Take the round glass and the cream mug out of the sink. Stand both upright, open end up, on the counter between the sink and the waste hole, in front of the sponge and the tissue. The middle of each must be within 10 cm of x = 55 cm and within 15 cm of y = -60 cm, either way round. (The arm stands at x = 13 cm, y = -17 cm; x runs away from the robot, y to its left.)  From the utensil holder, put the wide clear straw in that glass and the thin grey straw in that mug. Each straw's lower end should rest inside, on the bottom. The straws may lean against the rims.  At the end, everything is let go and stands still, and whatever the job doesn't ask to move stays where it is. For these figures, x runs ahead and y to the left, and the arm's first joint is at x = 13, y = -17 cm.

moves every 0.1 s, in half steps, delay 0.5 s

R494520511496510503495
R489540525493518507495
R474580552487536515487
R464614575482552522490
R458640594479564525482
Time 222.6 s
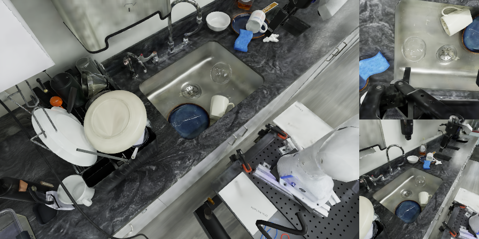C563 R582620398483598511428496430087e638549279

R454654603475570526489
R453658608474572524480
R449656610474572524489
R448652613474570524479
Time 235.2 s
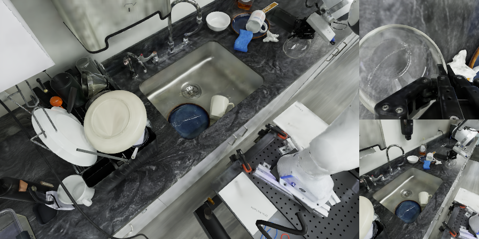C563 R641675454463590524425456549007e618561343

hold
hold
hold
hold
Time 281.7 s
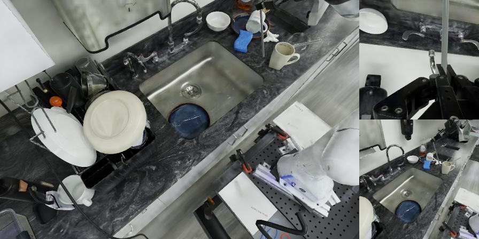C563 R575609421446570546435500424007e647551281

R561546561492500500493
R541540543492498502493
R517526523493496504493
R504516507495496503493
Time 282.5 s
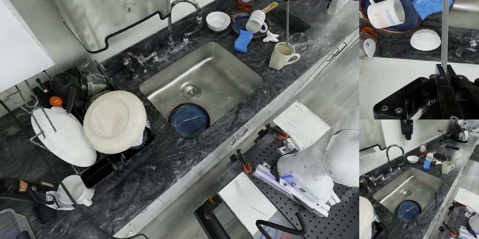C563 R607619446456573552426503433007e642548297

R496508491495496505493
R496504493497498505493
R497502496
R497498496
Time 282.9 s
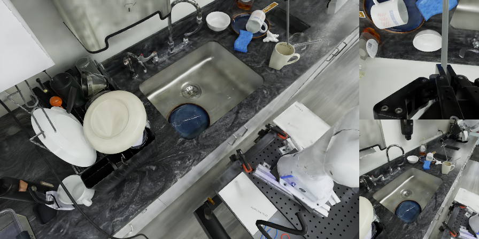C563 R607620447456574551427503432007e641548299

R497498496
R500498498
R500498498
hold
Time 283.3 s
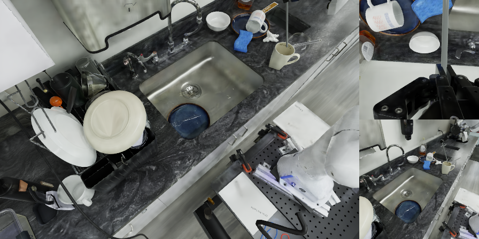C563 R607621446454574549427500431007e641548299

hold
hold
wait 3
R501522496
R505542493
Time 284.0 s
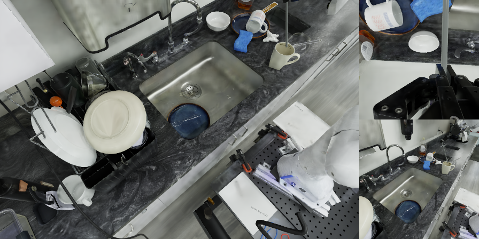C563 R606621446453573549428500431007e642548299

R509570492
R513590493504500499493
R518600496506502499493
R520604498505504497493
R520590498505504495493
R518576500505504493493
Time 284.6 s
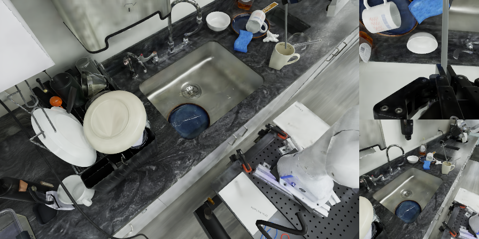C563 R606625444452573548429498430007e642548300

R517556505505504493493
R518544507505506493493
R518526509505506493493
R517514511505506493493
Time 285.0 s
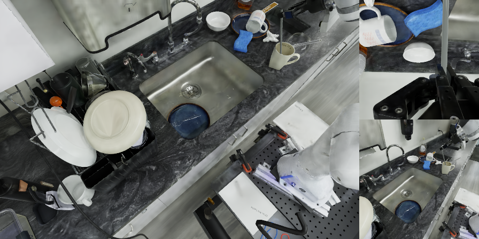C563 R607639442449572547429497429007e644549303

R517506511505506493493
R515502511505506493493
R515502511505506493493
R515502511505506493493
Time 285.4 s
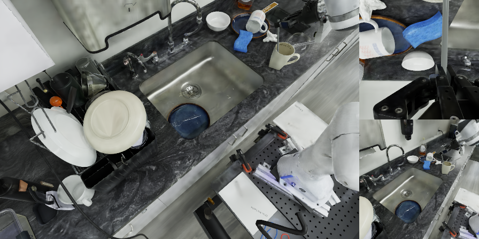C563 R608647441449572547430497429007e645550306

R512502508503504493527
R507502505501502496527
R505502503502502498525
R502500502502500498516
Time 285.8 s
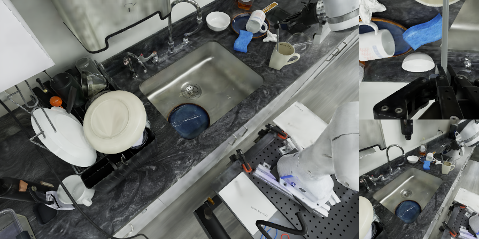C563 R608647441450572548429498429007e645550307

R500498500500500500507
hold
hold
hold
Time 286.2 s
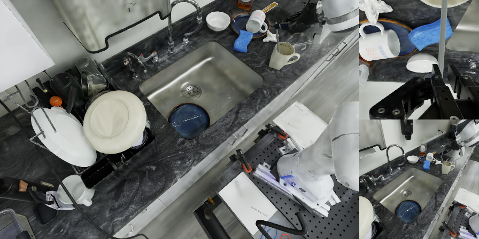C563 R610648442452572550428500431026e644550307

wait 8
R507478493
R511456485
R509422474
R503398463
R489386457
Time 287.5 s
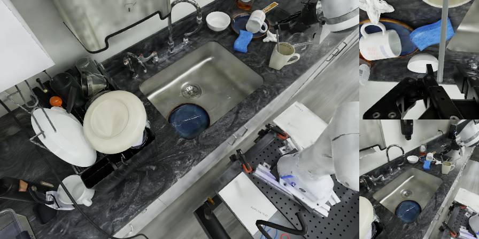C563 R610648443453572550428501431034e644549306

R477386456
R475410458
R476434464
R486470472
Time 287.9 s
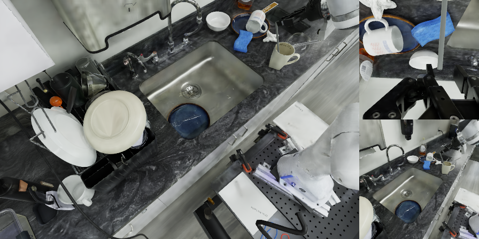C563 R611639441454573551427501431034e644549301

R494494479
R499510484
R499516486495498497500
R500516488495498497500
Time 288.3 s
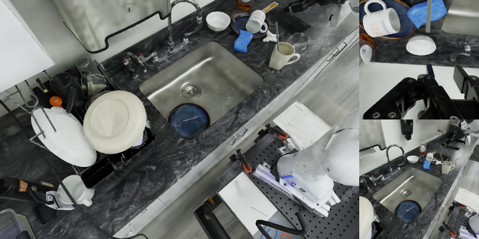C563 R608621437452571552427501431034e645549291

R498514488
R498510490
R499506494
R499502496
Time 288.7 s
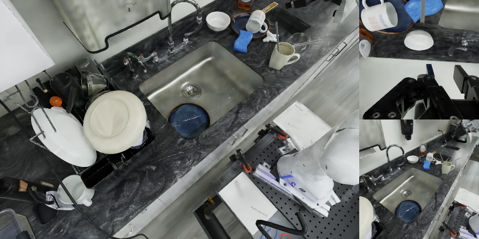C563 R607619436452571552427501431034e646550288

hold
hold
hold
hold
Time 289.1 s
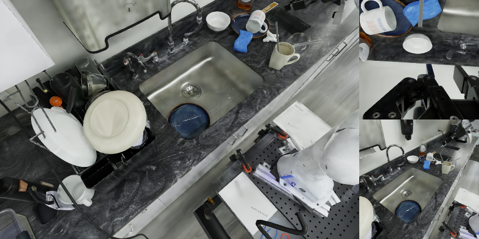C563 R607621435453572550428501431034e646550288

hold
hold
hold
hold
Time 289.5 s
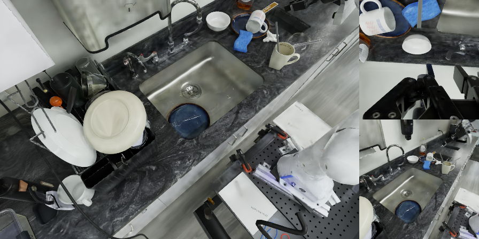C563 R607621435452572550428501431034e646550287

hold
hold
hold
hold
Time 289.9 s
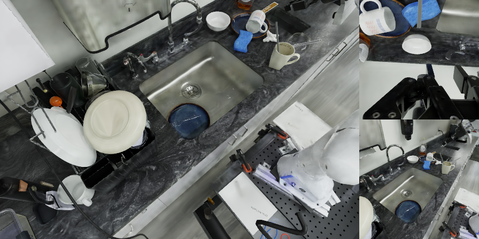C563 R607621435452572550428501431034e646550287

hold
hold
hold
hold
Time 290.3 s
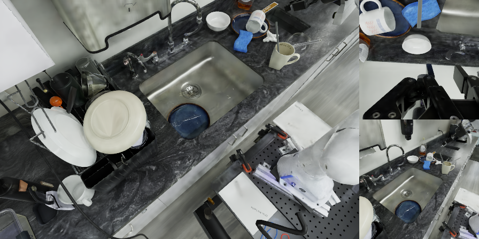C563 R607621435452572550428501431034e646550287

done
